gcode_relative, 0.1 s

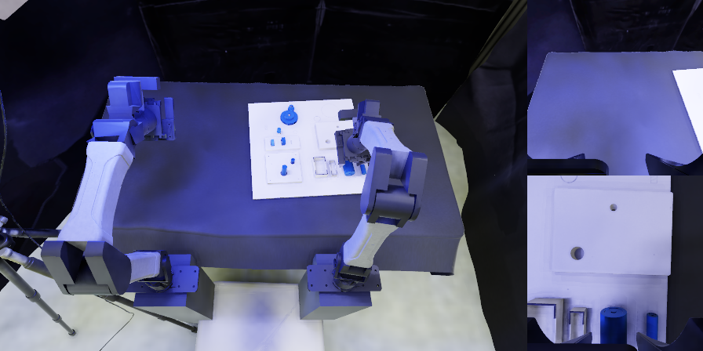R 345 -305 36, 34 2 -94, 8 -100 1, 53. L 340 247 227, 74 0 -67, -2 -100 -2, 73. Camera -162 -27 917, 47 0 -88, -1 -100 0

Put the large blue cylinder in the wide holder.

T1 G91 G1 X0.4 Y-1.0 Z0.5 A-0.2 B-0.1 C-0.1 S53.3
